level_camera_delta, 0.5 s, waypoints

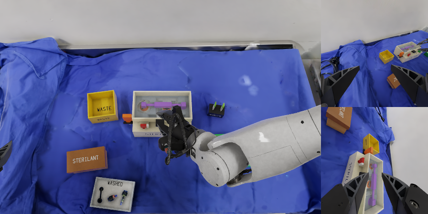R 4 675 235, -58 55 59, -6 -76 65, 33. L -396 544 136, 28 59 76, 94 1 -35, 90. Camera 825, 0 93 37, 100 0 0

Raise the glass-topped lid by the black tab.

R516524485501499510501
